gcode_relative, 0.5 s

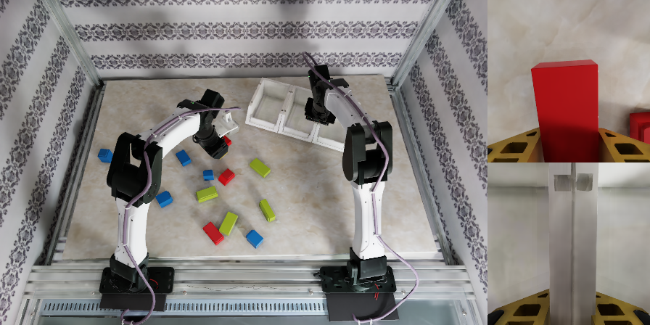R 519 -249 58, 32 -13 -94, -35 -94 1, 16. L 401 98 58, 15 -18 -97, -76 -65 0, 32. Camera -163 -1 960, 49 1 -87, 0 -100 -1

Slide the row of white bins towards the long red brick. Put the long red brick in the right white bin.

T1 G91 G1 X-13.1 Y65.3 Z-1.0 A0.3 B0.1 C6.9 S1.3
T2 G91 G1 X-33.7 Y31.8 Z49.0 A-2.3 B-0.5 C19.5 S0.0
